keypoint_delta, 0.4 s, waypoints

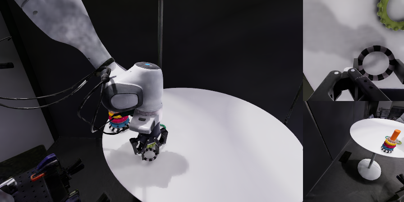R -15 463 424, -1 100 0, 90 1 44, 60. Camera 494, -1 48 88, 100 2 0

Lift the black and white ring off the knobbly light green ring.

R496514497537501518464500482
